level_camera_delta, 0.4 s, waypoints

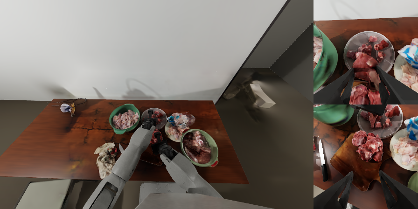R 3 771 239, -25 84 49, 93 6 36, 68. L -57 791 465, 2 72 69, 100 2 -5, 50. Base. Camera 922, 0 77 63, 100 1 0

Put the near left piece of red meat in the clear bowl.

R491535503505493498497 L499531572490501499494 B500500500
